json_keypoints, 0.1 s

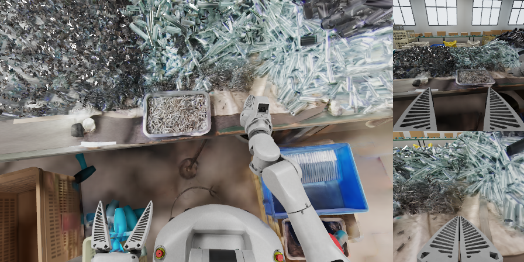R 751 -110 -10, 82 -4 -57, -6 -100 0, 0. L 340 274 185, 93 4 -36, 4 -100 -1, 119. Camera 360 75 796, 30 3 -95, 3 -100 -2
{"right": {"points": [652.6, -105.1, 59.2, 751.3, -100.5, -9.6, 750.1, -120.4, -9.7]}, "left": {"points": [227.9, 269.8, 228.3, 342.0, 204.7, 184.0, 337.1, 343.6, 185.2]}}

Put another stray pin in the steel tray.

{"right": {"points": [651.7, -103.0, 67.3, 750.0, -98.2, -2.0, 748.9, -118.1, -2.0]}}
